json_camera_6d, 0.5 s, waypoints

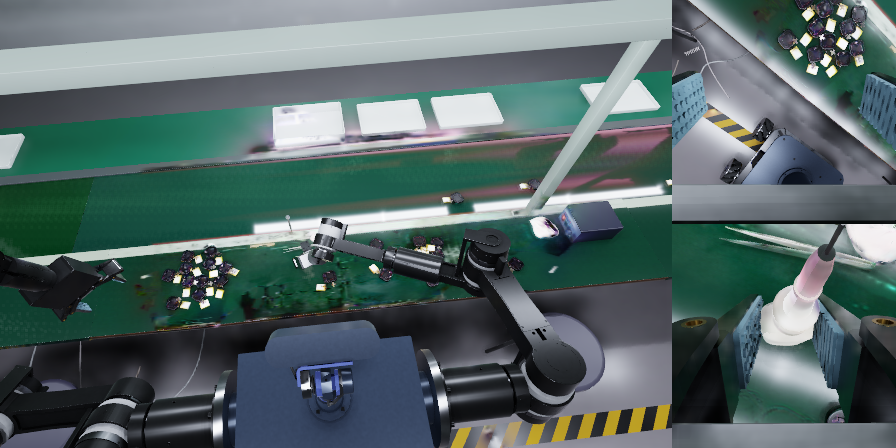R -103 116 1356, -20 10 97, 90 -37 22, 28. L -528 158 919, -3 28 96, 71 -67 22, 84. Camera 1246, -3 -54 -84
{"right": {"position": [-0.103, 0.116, 1.356], "rotation": [-0.386, -0.922, 0.017, 0.901, -0.373, 0.223], "gripper": 0.028}, "left": {"position": [-0.528, 0.158, 0.919], "rotation": [-0.705, -0.686, 0.179, 0.708, -0.672, 0.217], "gripper": 0.084}}

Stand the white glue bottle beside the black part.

{"right": {"position": [-0.102, 0.116, 1.356], "rotation": [-0.387, -0.922, 0.022, 0.902, -0.374, 0.215], "gripper": 0.016}, "left": {"position": [-0.528, 0.158, 0.919], "rotation": [-0.705, -0.686, 0.179, 0.708, -0.672, 0.217], "gripper": 0.084}}
